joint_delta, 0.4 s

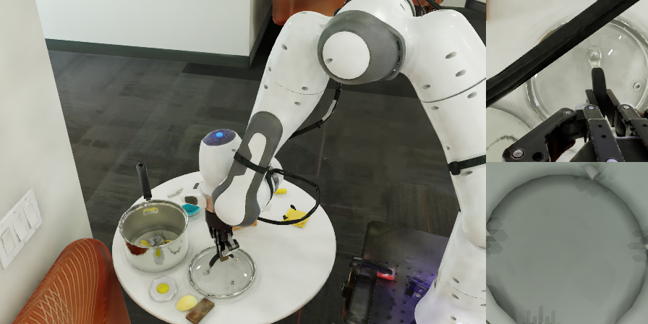R joints -10 37 0 -128 -2 165 -57, 520 -84 69, 0 0 -100, -74 67 0, 14. Camera 188 701 973, 27 -76 -59, -94 -33 0

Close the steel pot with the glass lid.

R499328503455504370502486
